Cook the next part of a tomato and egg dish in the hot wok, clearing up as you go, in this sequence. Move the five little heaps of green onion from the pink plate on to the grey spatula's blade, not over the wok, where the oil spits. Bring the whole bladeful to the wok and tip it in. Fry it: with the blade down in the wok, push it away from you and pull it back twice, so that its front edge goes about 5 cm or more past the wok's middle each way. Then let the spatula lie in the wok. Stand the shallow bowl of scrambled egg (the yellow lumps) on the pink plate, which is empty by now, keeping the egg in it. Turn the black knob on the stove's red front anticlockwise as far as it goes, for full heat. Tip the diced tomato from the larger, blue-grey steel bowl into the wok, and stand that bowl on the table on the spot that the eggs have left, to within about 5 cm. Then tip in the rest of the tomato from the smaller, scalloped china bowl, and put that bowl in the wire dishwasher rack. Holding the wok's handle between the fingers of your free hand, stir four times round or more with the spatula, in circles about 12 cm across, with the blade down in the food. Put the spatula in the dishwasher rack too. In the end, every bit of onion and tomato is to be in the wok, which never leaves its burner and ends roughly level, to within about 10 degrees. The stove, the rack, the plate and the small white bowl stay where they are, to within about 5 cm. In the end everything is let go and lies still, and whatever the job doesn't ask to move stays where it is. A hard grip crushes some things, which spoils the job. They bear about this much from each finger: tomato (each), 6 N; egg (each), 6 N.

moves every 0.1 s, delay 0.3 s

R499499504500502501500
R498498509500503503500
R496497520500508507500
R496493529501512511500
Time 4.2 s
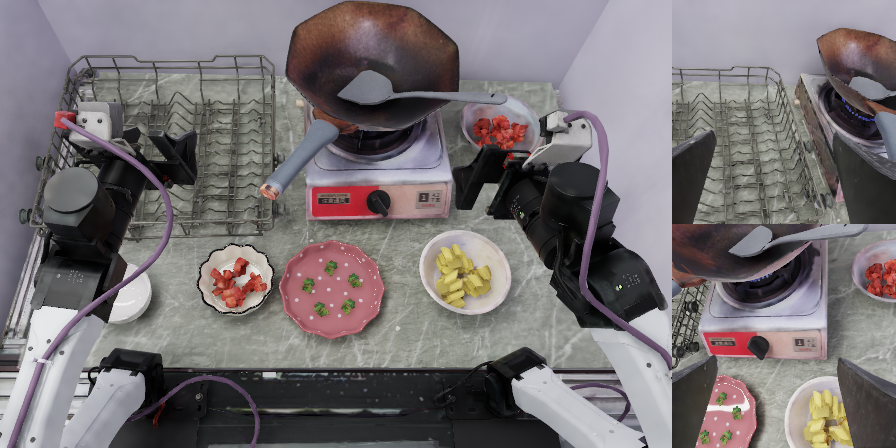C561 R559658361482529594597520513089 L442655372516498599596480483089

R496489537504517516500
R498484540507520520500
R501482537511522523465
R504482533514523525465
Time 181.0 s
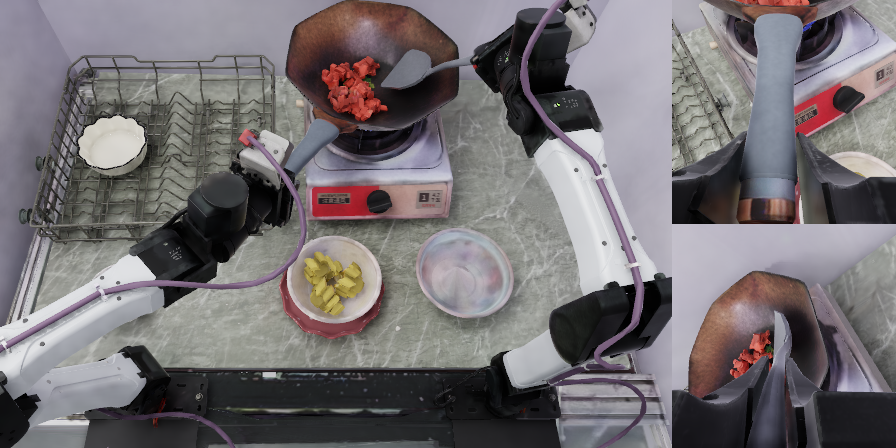C561 R564651413510533594574560470013 L487678369545523586589501454035

L502489504504500498490
R500503501 L502489504504500498490
R500503501 L502489504504500498490
R500503501 L502489504504500498490
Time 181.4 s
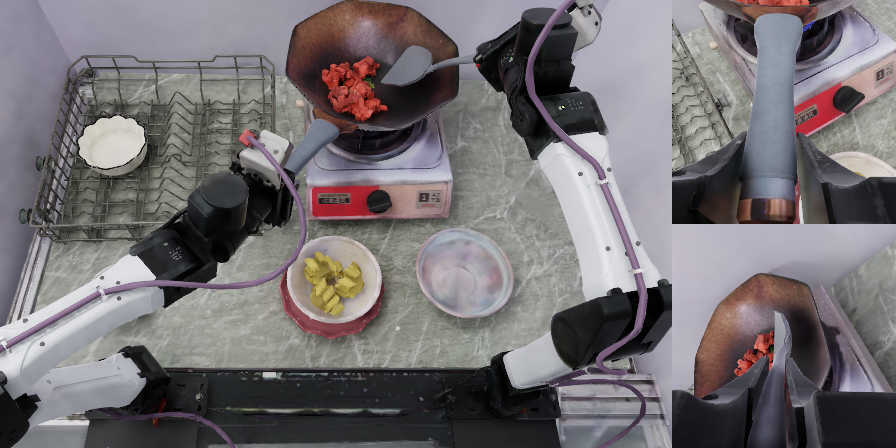C561 R564649412510532594574561472013 L487678369545523586589501454035

R500503501 L502489504504500498490
R500503501 L502489504504500498490
R500503501 L502489504504500498490
R500503501 L502489504504500498490
R500503501 L502489504504500498490
R500503501 L502489504504500498490
R500503503 L502489504504500498490
R500503505500500500490 L502489504504500498490
R497505511501501502490 L502489504504500498490
R493507517502501504490 L502489504504500498490
R485513522502501510490 L501489504504500498490
R478518526502501515490 L502489504504500498490
R472521519499500521490 L502489504504500498490
R468523512495500524490 L502489504504500498490
R467517498491499526490 L502489504504500498490
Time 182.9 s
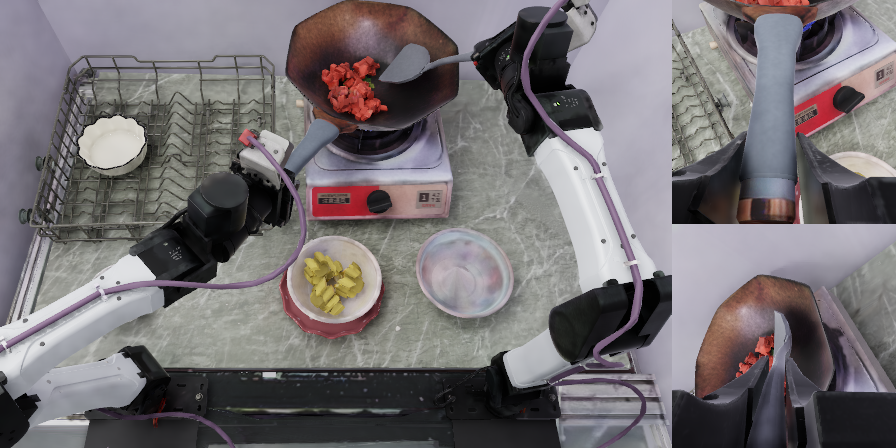C561 R564651415510532594572564471013 L487678369545523586589501454035

R469512488488498526490 L502489504504500498490
R480508475483498523490 L502489504504500498490
R489501467481498520490 L502489504504500498490
R501495462482499514490 L502489504504500498490
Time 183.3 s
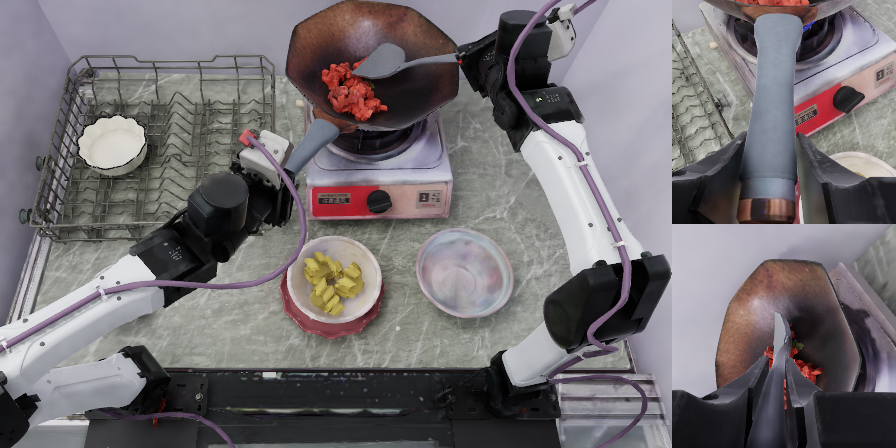C561 R557657418504538592558575467013 L487678369545523586589501454035

R511493459483500509490 L502489504504500498490
R521492459486501501490 L502489504504500498490
R525487459489500496490 L502489504504500498490
R524481463495499490490 L502489504504500498490
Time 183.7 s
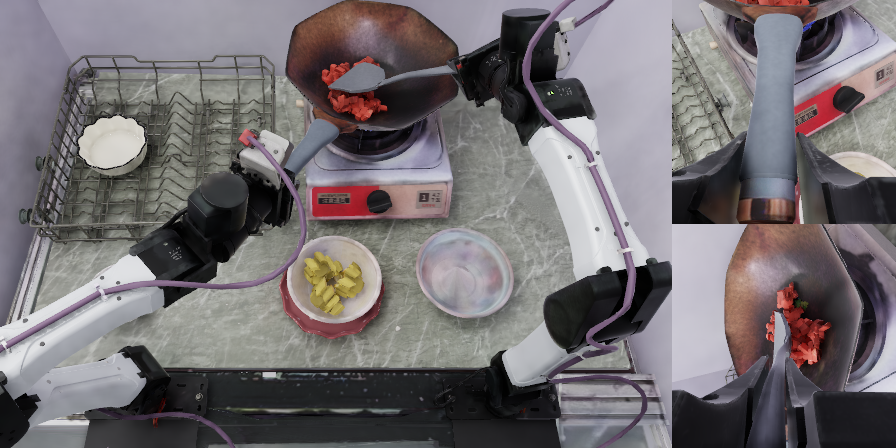C561 R555658411495552586546577456013 L487678369545523586589501454035

R523477469499497485490 L502489504504500498490
R520478478504496481490 L501489504504500498490
R519479486507496478490 L502489504504500498490
R516482496510497477490 L502489504504500498490
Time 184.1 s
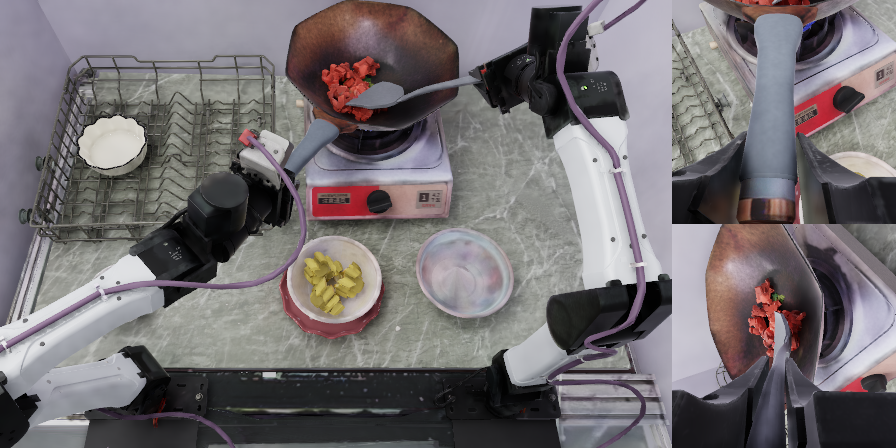C561 R562655403498559581547572449013 L487678369545523586589501454035

R514483504512497477490 L502489504504500498490
R508489515515497479490 L502489504504500498490
R505493523516498482490 L502489504504500498490
R497495529517498487490 L502489504504500498490
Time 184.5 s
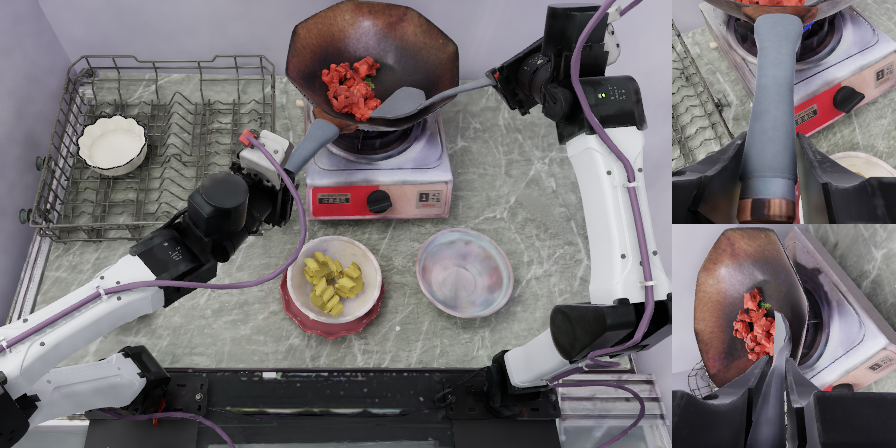C561 R567650400505554584561565455013 L487678369545523586589501454035

R493491534518499491490 L502489504504500498490
R486489536518500498490 L502489504504500498490
R482490539516501503490 L502489504504500498490
R475501537511501510490 L502489504504500498490
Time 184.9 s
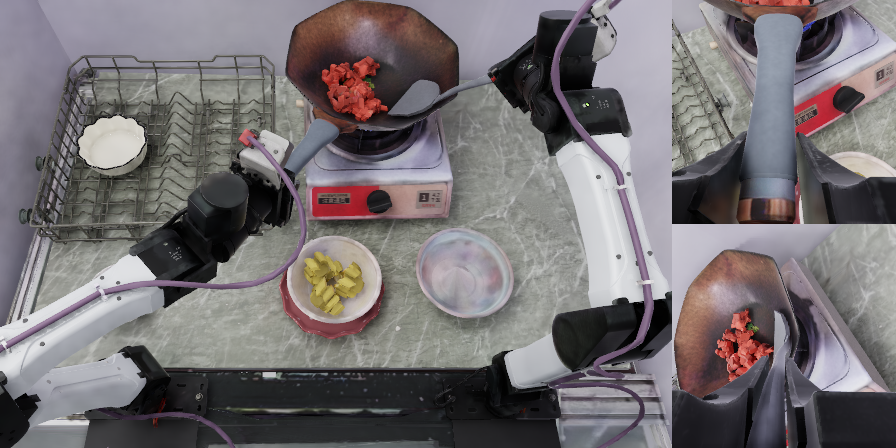C561 R569653406510545589572558462013 L487678369545523586589501454035

R470513535506501516490 L502489504504500498490
R468521522500502521490 L502489504504500498490
R466521512496501525490 L502489504504500498490
R470513497491501526490 L502489504504500498490
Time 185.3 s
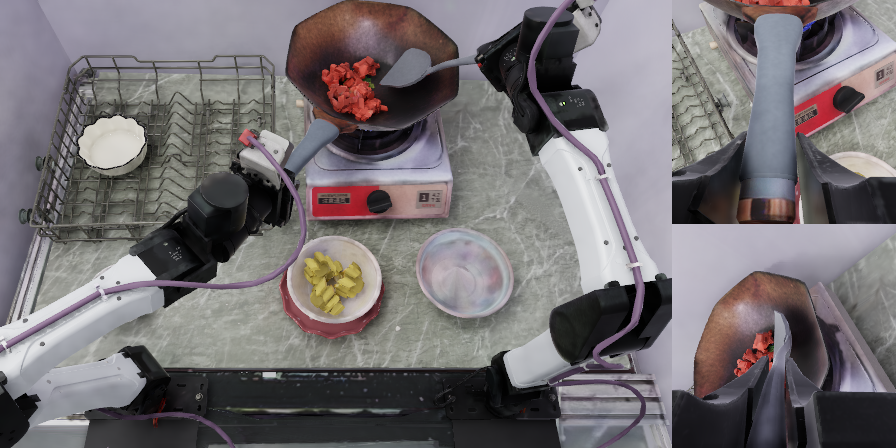C561 R564652415508534594571564470013 L487678369545523586589501454035

R474508486488500526490 L502489504504500498490
R484505473483499522490 L502489504504500498490
R492500465481499518490 L502489504504500498490
R504495460482499512490 L502489504504500498490
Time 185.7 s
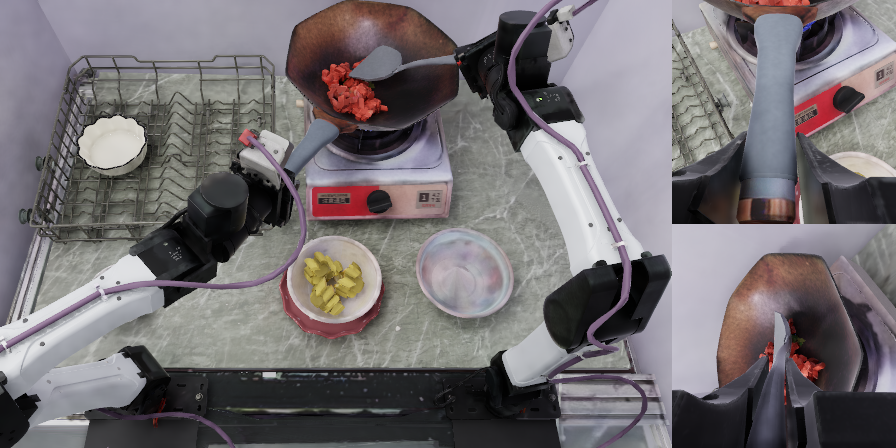C561 R557658418503539592557575466013 L487678369545523586589501454035

R514492458483500507490 L502489504504500498490
R523489460487500499490 L502489504504500498490
R526484460491500494490 L502489504504500498490
R523480466497498488490 L502489504504500498490
